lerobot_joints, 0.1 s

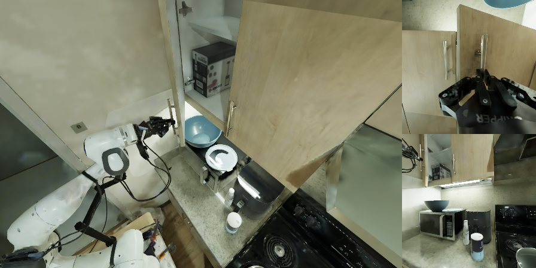R joints -24 -64 42 -131 4 160 34, 423 280 717, 99 -8 -9, 8 100 -2, 13. Camera 201 -239 1208, 41 55 -72, 80 -60 0
{"j1.pos": -24.4, "j2.pos": -64.2, "j3.pos": 42.2, "j4.pos": -131.4, "j5.pos": 4.0, "j6.pos": 159.8, "j7.pos": 33.8, "grip.pos": 14}

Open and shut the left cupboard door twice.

{"j1.pos": -26.0, "j2.pos": -66.5, "j3.pos": 43.5, "j4.pos": -129.8, "j5.pos": 4.5, "j6.pos": 156.3, "j7.pos": 36.5, "grip.pos": 0}
